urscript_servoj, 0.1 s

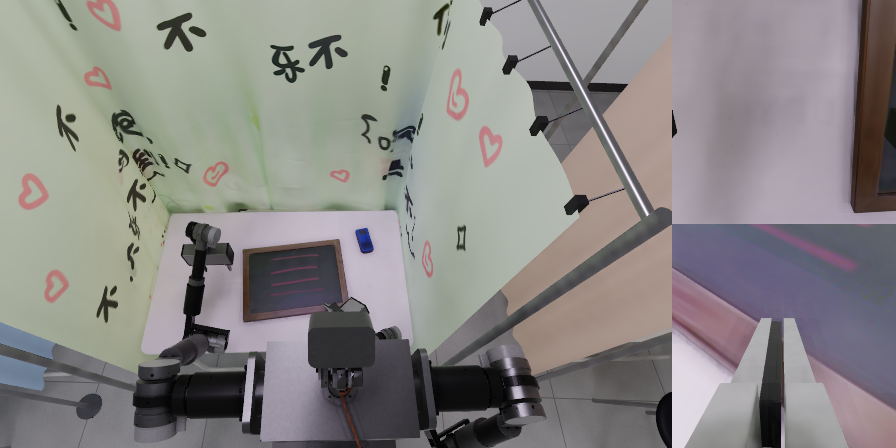R joints 81 -97 -114 -102 13 47 -28, 350 25 35, 59 55 -59, 68 -74 -1, 0. L joints -112 -86 102 -111 -11 131 -18, 471 424 129, 1 0 -100, 2 -100 0, 82. Camera -104 23 1408, 51 -3 -86, -3 -100 2
servoj([1.4221, -1.6867, -1.9910, -1.7752, 0.2342, 0.8222, -0.4948]) # right
rq_move(255) # right
servoj([-1.9499, -1.5027, 1.7796, -1.9431, -0.1887, 2.2882, -0.3164]) # left
rq_move(0) # left

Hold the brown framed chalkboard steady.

servoj([1.4305, -1.6768, -2.0006, -1.7721, 0.2299, 0.8200, -0.4829]) # right
